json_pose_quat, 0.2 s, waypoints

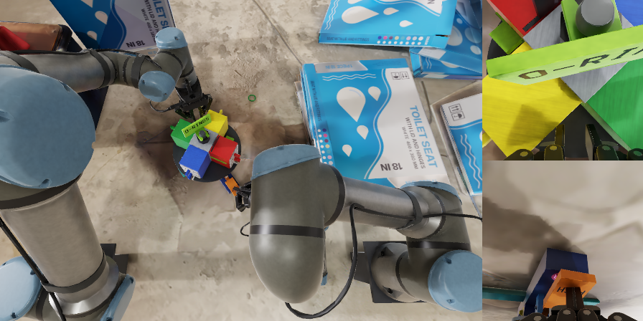R 266 11 63, 41 58 -70, -82 57 0, 1. L 508 150 159, -24 -9 -97, -38 93 1, 22. Camera 75 7 945, 33 -1 -94, -1 -100 1
{"right": {"position": [0.266, 0.011, 0.063], "rotation": [0.341, -0.427, 0.818, 0.177], "gripper": 0.001}, "left": {"position": [0.508, 0.150, 0.159], "rotation": [0.129, 0.192, -0.973, 0.021], "gripper": 0.022}}

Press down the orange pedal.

{"right": {"gripper": 0.000}, "left": {"position": [0.511, 0.140, 0.159], "rotation": [0.130, 0.138, -0.982, 0.013], "gripper": 0.023}}
